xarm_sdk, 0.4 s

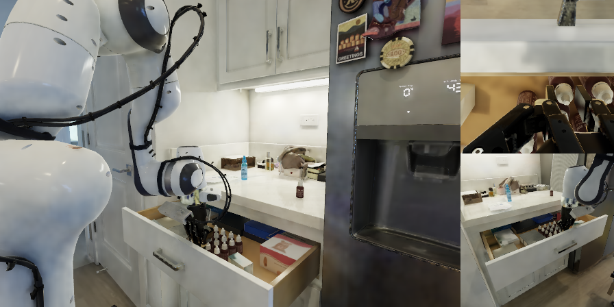R 496 5 -132, 9 -4 -100, 39 92 -1, 26. Camera -183 -369 278, 93 36 -12, 36 -93 0
arm.set_servo_cartesian([496.5, 4.6, -132.3, -179.7, 5.7, 157.3])
arm.set_gripper_position(253)

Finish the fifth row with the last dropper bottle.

arm.set_servo_cartesian([494.7, 5.0, -130.1, -179.7, 5.6, 157.3])
arm.set_gripper_position(329)
